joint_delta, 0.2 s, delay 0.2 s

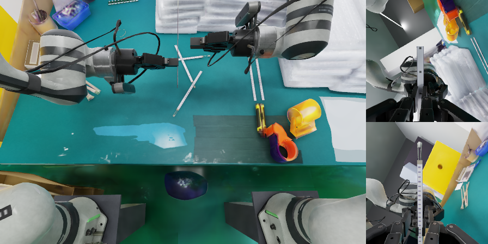R joints 0 17 3 -132 93 92 -90, 487 -44 280, 3 100 0, 50 -1 -87, 32. L joints 32 21 -39 -138 -88 103 -87, 438 18 254, -3 -100 0, 49 -1 -87, 10. Camera 67 -1 704, 37 -1 -93, -2 -100 0

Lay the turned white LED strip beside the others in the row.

R500501500501501501498499 L501497499499499498502490
